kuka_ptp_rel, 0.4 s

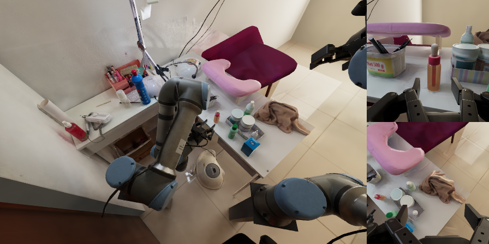R joints -73 -53 -112 -76 82 14, 369 -370 434, 49 0 -87, -1 -100 0, 87. L joints -105 -164 -139 115 73 1, 386 -19 27, 84 -53 -15, -53 -85 0, 51. Camera -118 2 763, 56 16 -82, 16 -98 -8

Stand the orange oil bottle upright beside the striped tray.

END
